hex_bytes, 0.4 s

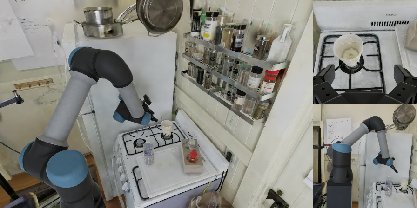R -11 746 982, 65 74 18, 30 -3 -95, 85. Camera 999, 0 54 84, 100 0 0

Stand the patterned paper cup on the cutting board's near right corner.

7796279BC72F9D591C015
